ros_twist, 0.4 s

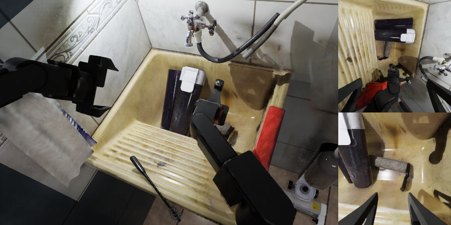R 648 -8 274, 52 13 -84, 4 -99 -12, 45. L 471 201 545, 57 -2 -82, 82 2 57, 99. Camera 211 -217 986, 44 41 -80, 43 -88 -21

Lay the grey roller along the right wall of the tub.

right_twist: {linear: {x: 0.026, y: -0.014, z: -0.097}, angular: {x: -0.06, y: 0.25, z: -0.16}}
right_gripper: {position: 0.045}
left_twist: {linear: {x: 0.000, y: 0.000, z: 0.000}, angular: {x: 0.00, y: 0.00, z: 0.00}}
left_gripper: {position: 0.099}
